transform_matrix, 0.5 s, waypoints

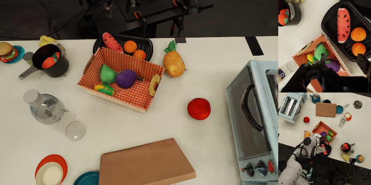R 328 -247 234, 0 -29 -96, -18 94 -29, 66. Camera 806 -366 631, -42 16 -89, 38 92 -2
matrix: -0.984 -0.178 0.000 0.328 -0.171 0.941 -0.292 -0.247 0.052 -0.287 -0.956 0.234; gripper: 0.066

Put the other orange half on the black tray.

matrix: -0.994 -0.004 -0.108 0.325 0.030 0.951 -0.309 -0.275 0.104 -0.311 -0.945 0.274
